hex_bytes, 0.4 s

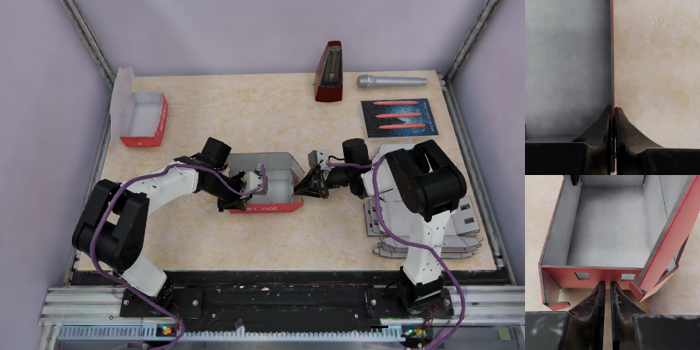R 63 933 469, -98 20 -5, -5 1 100, 4. L -83 917 415, 64 77 -2, 0 -2 -100, 2. Camera 969, -3 87 49, 100 4 0

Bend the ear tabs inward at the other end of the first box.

802800802800800800F30800800800800800800FFF
